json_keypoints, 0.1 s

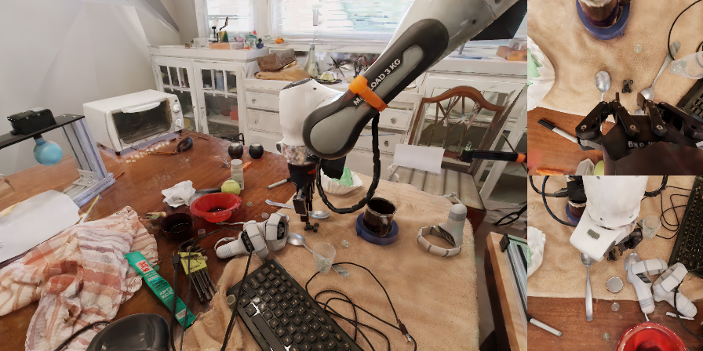R 569 9 58, -14 -3 -99, -18 98 0, 41. Camera 381 537 512, 45 -73 -52, -85 -52 -1
{"arm": {"points": [586.2, 12.2, 176.7, 574.5, -21.2, 58.1, 563.5, 38.8, 58.0]}}

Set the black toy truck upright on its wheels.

{"arm": {"points": [555.3, 8.9, 165.7, 556.3, -21.2, 45.7, 549.5, 38.8, 45.8]}}
